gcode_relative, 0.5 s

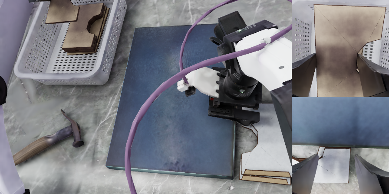R 297 -159 34, -2 30 -96, 100 0 -2, 62. L 598 331 154, 68 0 -73, 2 -100 2, 67. Camera -19 -189 717, 43 33 -84, 13 -95 -30

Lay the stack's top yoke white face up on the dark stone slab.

T1 G91 G1 X0.0 Y0.0 Z0.0 A0.0 B0.0 C0.0 S61.9
T2 G91 G1 X-1.7 Y-0.4 Z-0.8 A0.1 B0.3 C-0.1 S26.9
